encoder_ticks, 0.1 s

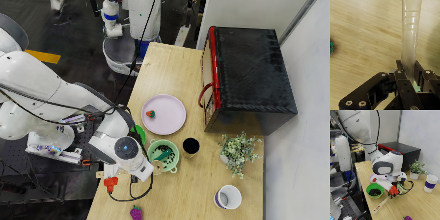R joints -13 3 -15 -149 2 150 -34, 375 -201 103, -6 2 -100, -6 100 2, 20. Camera 491 -404 1056, 4 46 -89, 100 -7 1
1902,2081,1880,351,2069,3756,1658,20

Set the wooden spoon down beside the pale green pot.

1883,2170,1877,386,2149,3839,1686,0
